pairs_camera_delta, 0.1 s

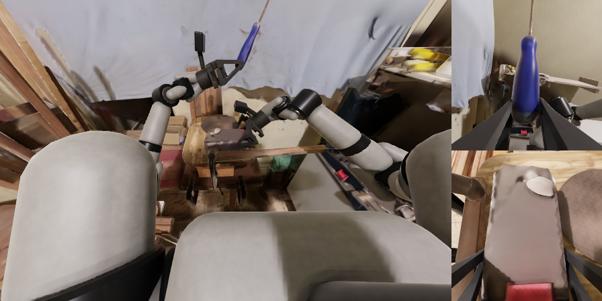R 49 -54 507, -70 52 48, -3 -70 72, 89. L 41 -262 384, 94 -26 -24, -5 58 -81, 31. Base. Camera 585, 0 -71 -71

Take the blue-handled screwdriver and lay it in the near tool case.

R: grip=+1 | L: position x=+0 y=+0 z=+0 grip=-31 | base forward=+0 left=+0 turn_left=+0.0
